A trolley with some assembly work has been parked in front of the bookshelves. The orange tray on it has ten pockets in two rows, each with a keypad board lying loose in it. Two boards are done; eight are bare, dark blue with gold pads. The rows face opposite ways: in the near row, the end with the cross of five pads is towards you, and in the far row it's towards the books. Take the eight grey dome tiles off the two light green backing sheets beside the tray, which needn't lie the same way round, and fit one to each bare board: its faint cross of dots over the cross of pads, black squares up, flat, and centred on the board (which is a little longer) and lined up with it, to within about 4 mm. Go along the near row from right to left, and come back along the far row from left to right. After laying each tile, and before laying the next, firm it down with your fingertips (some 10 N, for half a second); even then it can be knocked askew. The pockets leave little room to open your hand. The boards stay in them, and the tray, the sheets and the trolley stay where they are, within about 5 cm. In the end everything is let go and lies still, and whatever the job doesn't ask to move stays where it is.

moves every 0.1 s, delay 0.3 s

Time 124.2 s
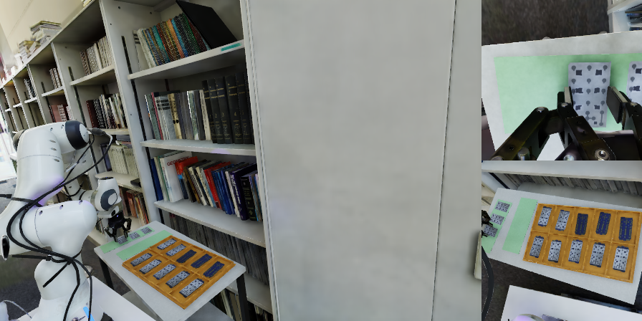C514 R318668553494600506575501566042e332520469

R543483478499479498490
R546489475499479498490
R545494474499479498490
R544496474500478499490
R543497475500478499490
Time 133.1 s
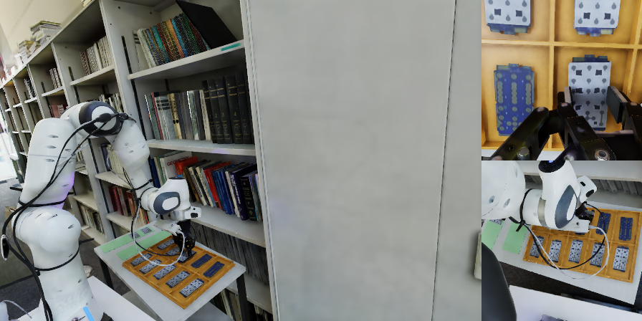C514 R417666498496600493420501560042e377507451

R501500503
R501499502
hold
hold
hold
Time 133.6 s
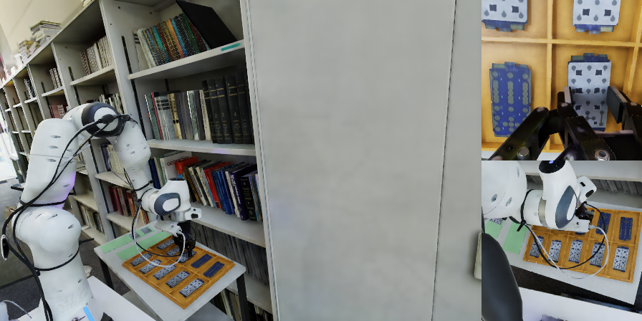C514 R417668499496600493420501560042e378508452

hold
hold
hold
hold
hold
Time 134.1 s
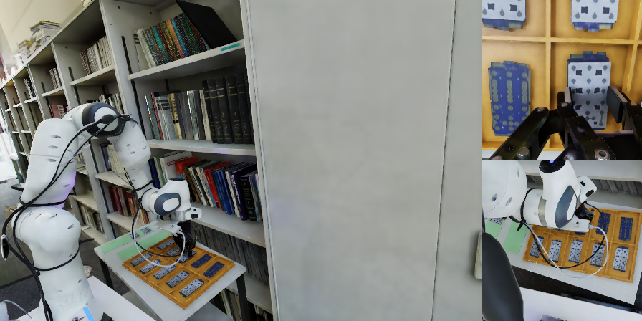C514 R417667500496600494420501560042e378508452

hold
hold
hold
hold
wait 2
R499499499500499500514
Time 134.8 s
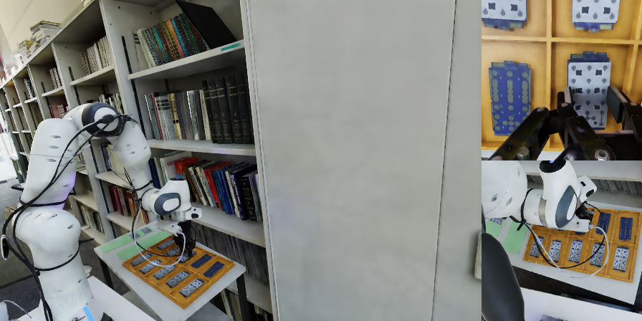C514 R417667499496600494420500560042e378508452

R499499499500499500510
R499499499500500500510
hold
hold
hold
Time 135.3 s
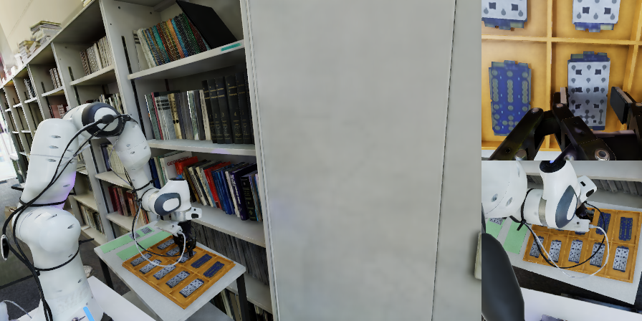C514 R417667499496600494420500560051e378508452

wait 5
R500493499
R500487499
R500485499
R500485499
R500489498500500500471
R500493498500500500471
R500497498499500500474
